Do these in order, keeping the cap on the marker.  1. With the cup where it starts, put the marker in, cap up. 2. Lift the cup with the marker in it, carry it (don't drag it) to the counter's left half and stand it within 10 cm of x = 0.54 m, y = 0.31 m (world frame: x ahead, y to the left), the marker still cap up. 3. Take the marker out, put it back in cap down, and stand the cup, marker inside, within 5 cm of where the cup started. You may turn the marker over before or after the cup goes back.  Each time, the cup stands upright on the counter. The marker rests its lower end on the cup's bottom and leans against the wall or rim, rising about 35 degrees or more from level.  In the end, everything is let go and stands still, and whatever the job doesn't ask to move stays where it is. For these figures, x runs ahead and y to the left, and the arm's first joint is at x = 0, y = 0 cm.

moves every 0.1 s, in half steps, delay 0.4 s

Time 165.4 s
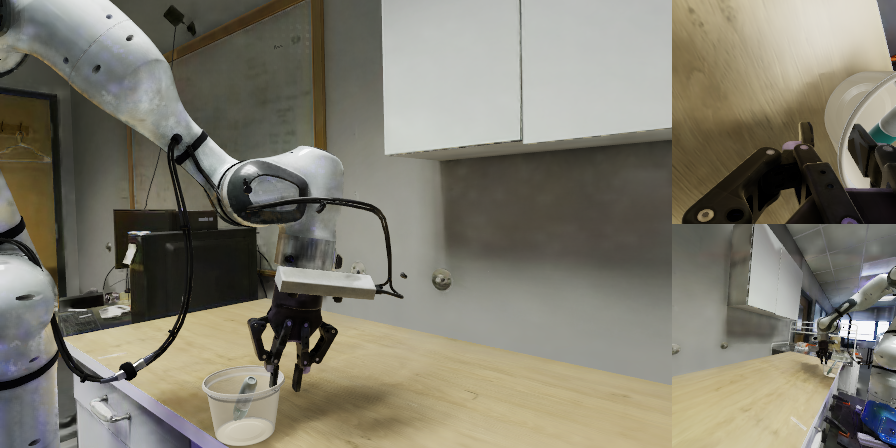C503 R479569417483598493408481465032e392447383

R492396501500500498540
R490422500500500500536
R487456498500502500527
R487478498498502500518
R487490496498502500510
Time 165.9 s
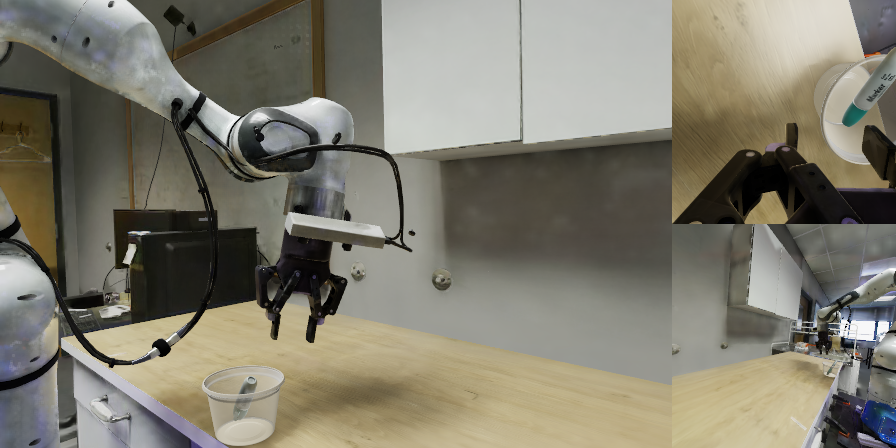C503 R482550418482598493408481465057e388447380

R487492496
R487492498
R487492498
R489492498
R493494497
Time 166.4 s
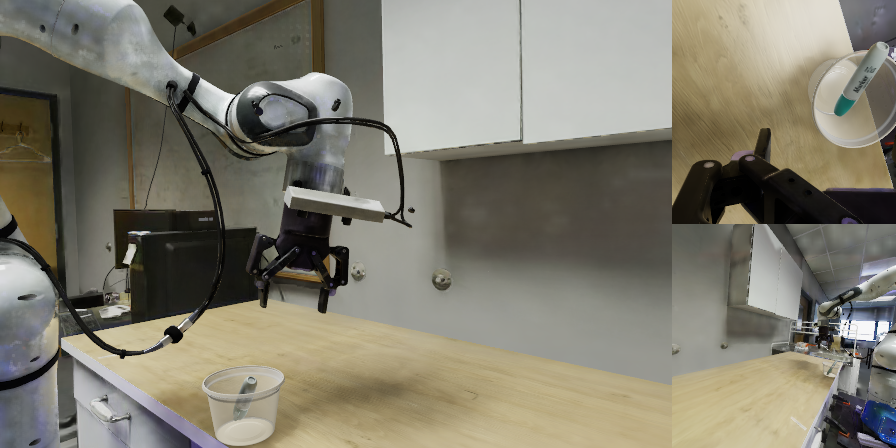C503 R482543418482598494408481465088e386447378

R495496495
R497500494
R499502494
R499504496
R500506498
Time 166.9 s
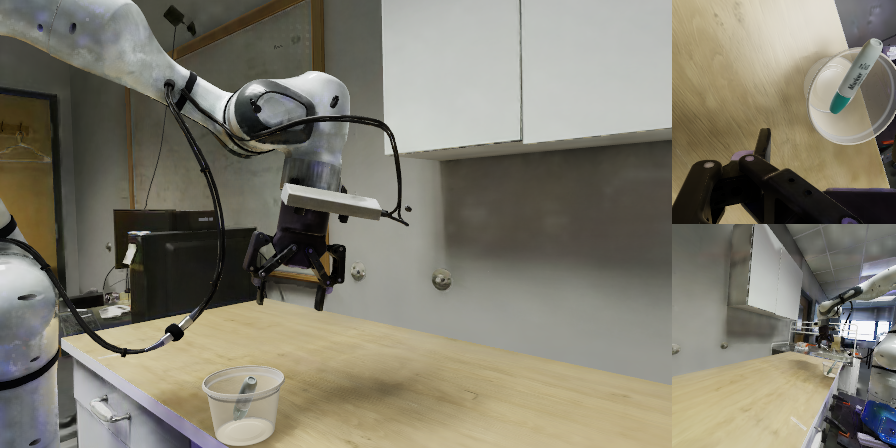C503 R481542419482598494408481465088e385448378

R498506500
R500504500
hold
hold
hold
